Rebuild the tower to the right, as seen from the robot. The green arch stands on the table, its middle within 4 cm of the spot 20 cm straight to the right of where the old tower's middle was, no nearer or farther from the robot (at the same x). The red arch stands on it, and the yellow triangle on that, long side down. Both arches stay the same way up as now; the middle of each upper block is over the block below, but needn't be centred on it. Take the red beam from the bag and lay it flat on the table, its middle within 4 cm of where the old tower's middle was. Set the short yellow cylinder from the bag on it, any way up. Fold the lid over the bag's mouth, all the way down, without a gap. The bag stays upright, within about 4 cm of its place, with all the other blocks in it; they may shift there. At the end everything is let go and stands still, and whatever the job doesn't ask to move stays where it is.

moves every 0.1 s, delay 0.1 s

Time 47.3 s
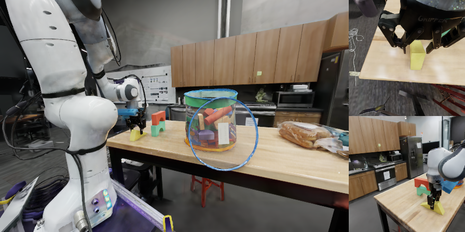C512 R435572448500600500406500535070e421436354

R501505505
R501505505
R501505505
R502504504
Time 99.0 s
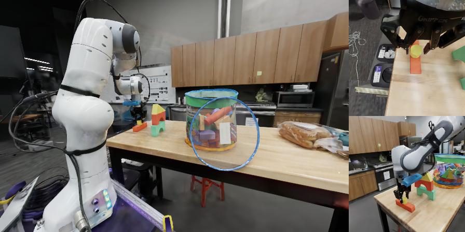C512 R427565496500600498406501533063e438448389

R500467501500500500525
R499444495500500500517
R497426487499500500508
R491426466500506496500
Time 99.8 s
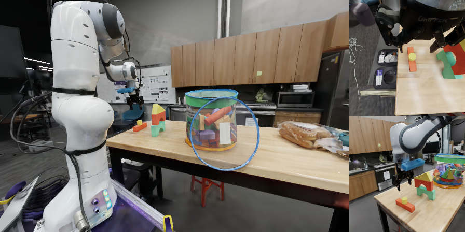C512 R423539486508600500412507547089e425439370

R519485391502526482500
R540485396502524484500
R554485402502522486500
R562484408503520488500
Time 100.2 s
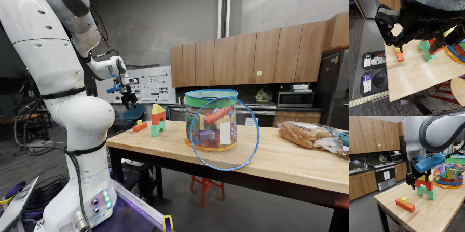C512 R430534460524597498427520565089e410438347

R563485413503519489500
R561487415503518489500
R561487416502517489500
R562487417502517488500
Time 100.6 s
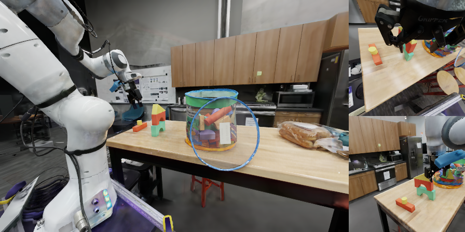C512 R448529440532595495442524578089e399443328

R564487417501517488500
R564487418501517488500
R563487418501516488500
R562487419500516488500
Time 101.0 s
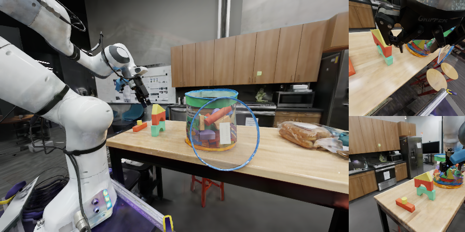C512 R467525419541591491459527587089e390451317

R561487419500516489500
R560488419500515489500
R560488420500515489500
R560492423500515489500
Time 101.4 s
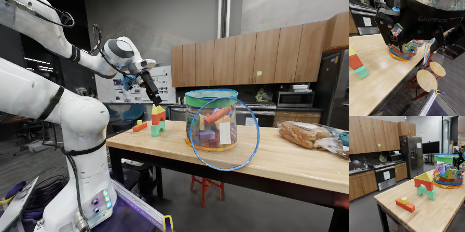C512 R486520398548586485478529593089e380458314

R560497426500516488500
R556510436500512491500
R551522445499508494500
R540531460498504497500e501485530
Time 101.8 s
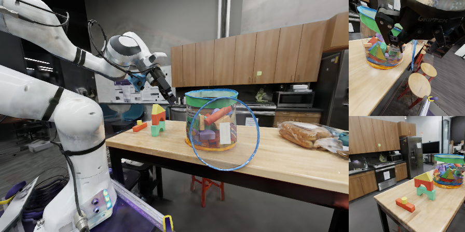C512 R502519382554582480493528596089e374461318

R532536472e511479527
R522532483
R516527489
R510518491
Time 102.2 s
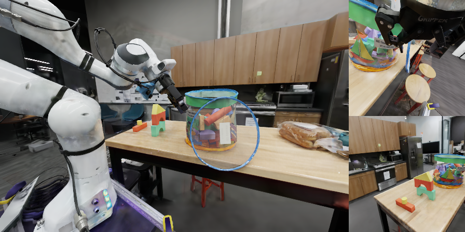C512 R511528374555581479495529596089e375457325

R507511492
R504507492
R503504493
R502503492
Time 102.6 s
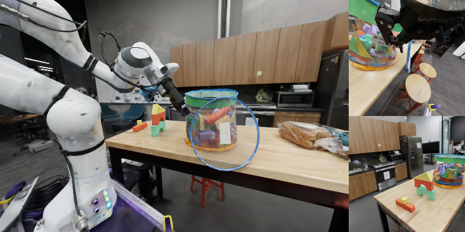C512 R512529374555581479494529596089e377454327

R502503492
R502503493
R501503496
R500502498
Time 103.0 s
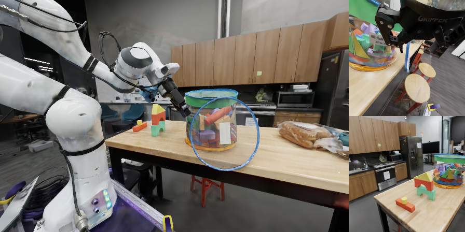C512 R513530372555581478496529596089e377454328

hold
hold
hold
hold
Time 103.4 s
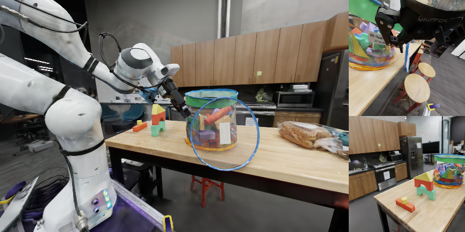C512 R513530372555581477496530595089e377454328

hold
hold
hold
R507510498
R514521497
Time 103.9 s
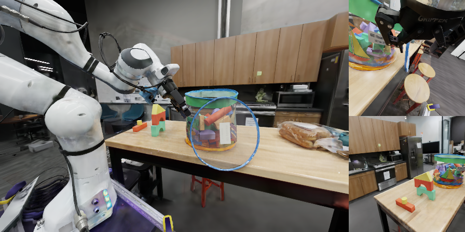C512 R513530372555580477496530595089e378453330

R521530492
R524537488
R521525477497501502500
R517510468494500501500
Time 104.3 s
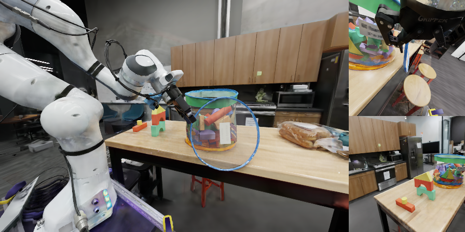C512 R519539369556580476495532595089e381449336

R513487460487498500500
R512467455482495499500e487509493
R510455458477492499500e483513488
R508448461474491499500
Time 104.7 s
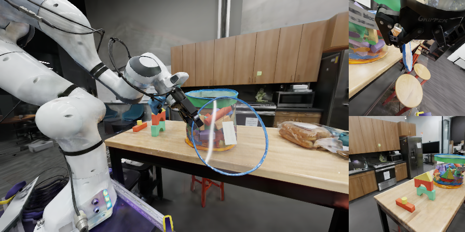C512 R522536357557575466491546588089e382448340

R506446469473489501500
R505447475473488502500
R505448483473486504500
R504448489473485505500
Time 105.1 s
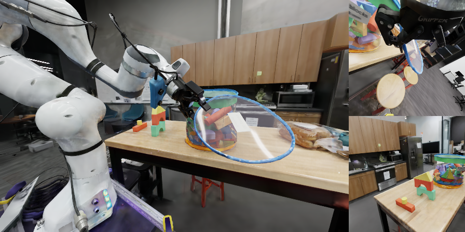C512 R525523349561565455481567571089e378451338

R504450495474484506500
R504451499475483507500
R505453503476482508500e499507475
R505454505477481510500e501506472
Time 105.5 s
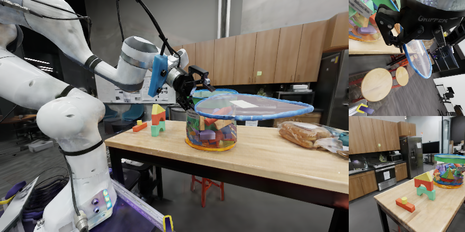C512 R527511348565557450465581547089e376453336

R505457508479480511500
R505459510480480512500
R504461512481479513500
R503463514482479513500
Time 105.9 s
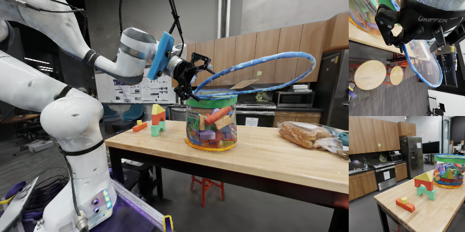C512 R528501351569554452449584520089e377453331

R502466516482479513500
R501468517483479514500
R500471519483479514500
R499473521484479514500
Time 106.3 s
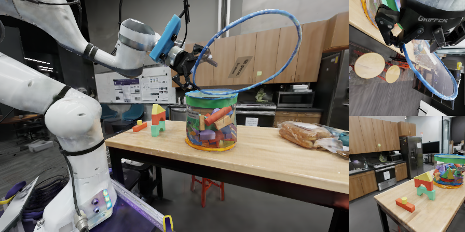C512 R529492357573553456438578490089e378454326

R498475523484478514500
R497477525485478514500
R495480525485478514500
R494483526485478513500
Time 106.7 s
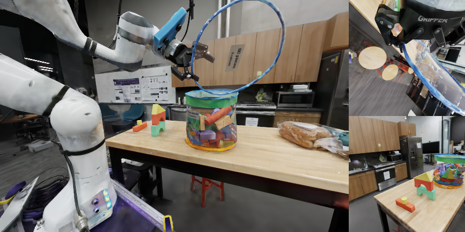C512 R529487364576553462435568465089e381454322

R492486525484477513500
R491488525484477513500
R489491523484477512500
R488492521484477512500
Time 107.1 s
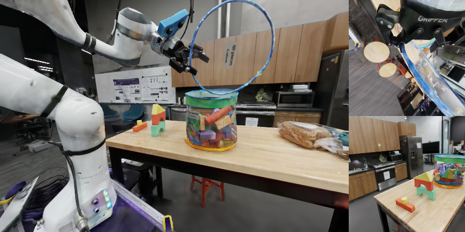C512 R528483373578555471441550436089e384454316

R488494520484477511500
R487495519484476511500
R488496519484476510500
R488496518483476509500
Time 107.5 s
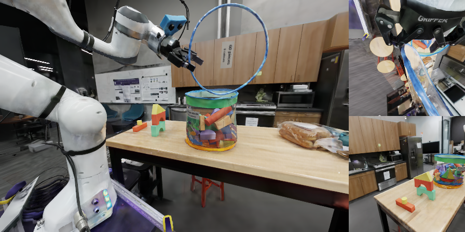C512 R525481379580556479456531416089e387455311

R490497518483477508500
R491497518482477507500
R493498518482477506500
R495498517481477505500
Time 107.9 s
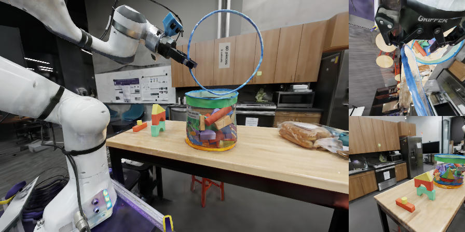C512 R523481386581557486476511404089e391456307

R498498518481477504500
R500499519480477503500
R502500522480477502500
R504502525480476502500
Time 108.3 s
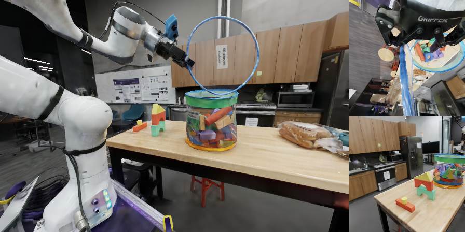C512 R522480391582556492498489401089e395456304

R505506530480477501500
R506510534479478501500
R506513533481481501500
R507515532482483501500
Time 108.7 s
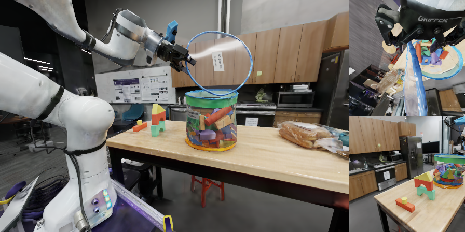C512 R522482399584554498518467407089e399454304

R507514528484485500500
R507513526485486500500
R507513524485487500500
R506513524486487500500
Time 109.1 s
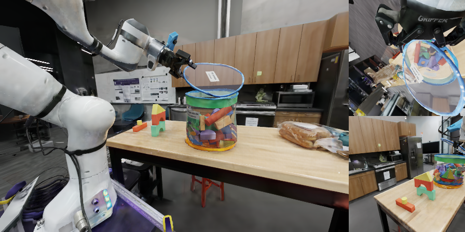C512 R523486406585552500530452418089e404450307

R506514523486488500500
R506516523485488500500
R506517522485489500500
R505518522485489500500
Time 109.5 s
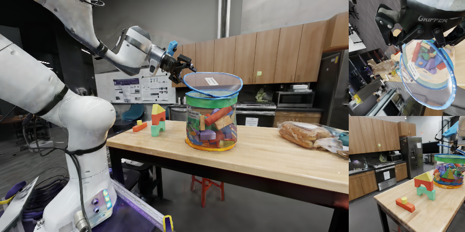C512 R524491412586551501537439430089e407447311

R502516520486490500500
R499513518487491500500
R491508514492494500500
R484504510496496500500
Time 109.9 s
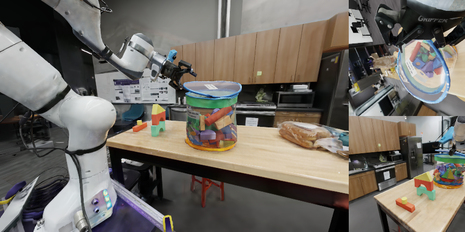C512 R524496417586551502543430443089e410445314

R478500506
R474498501
R470487496
R466477494
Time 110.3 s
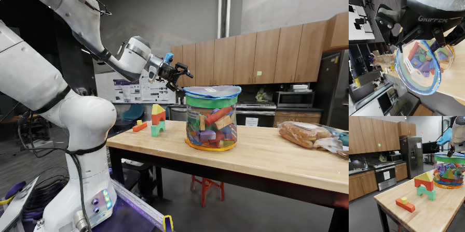C512 R519496420587550503543428446089e409445313

R467468492
R470464492
R477468492
R483474494e509510481
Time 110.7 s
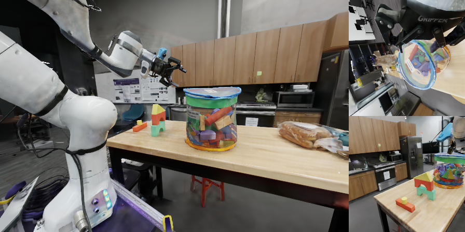C512 R512489419587549503542428445089e407448309

R489484495e511506486
R492491496500501503500
R495496497500501504500
R497498497500501504500
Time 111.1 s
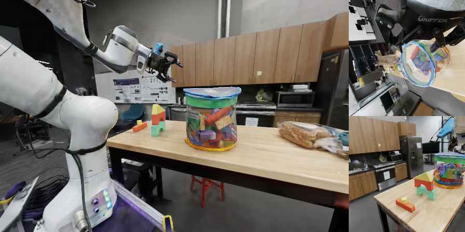C512 R509484419588548503542428445089e407450306

R498498497500501504500
R498498497500501504500
R498498498500500503500
R499498499
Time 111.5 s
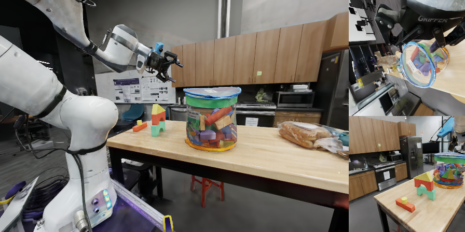C512 R508484418587550502543428445089e408450306

hold
hold
hold
hold
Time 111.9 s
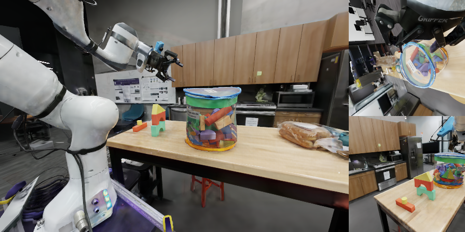C512 R508483418586551502544429445089e410450305

hold
hold
hold
hold
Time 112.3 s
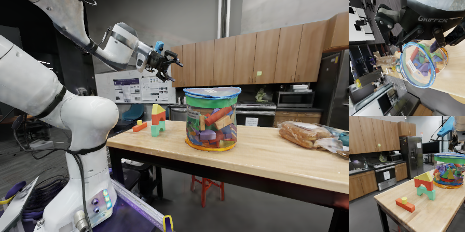C512 R508483418586551503544429445089e410450305

hold
hold
hold
hold
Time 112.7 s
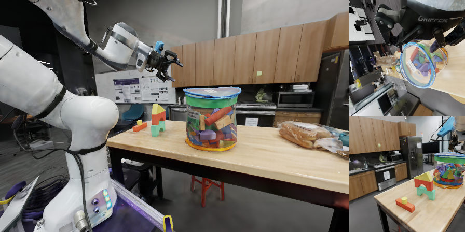C512 R508483418586551503544429445089e410450305

hold
hold
hold
hold
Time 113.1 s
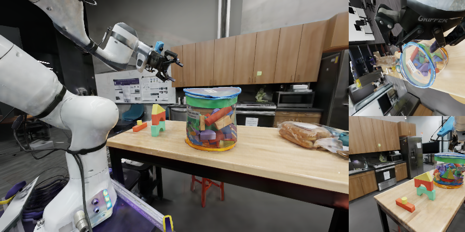C512 R508483418586551503544429445089e410450305

done
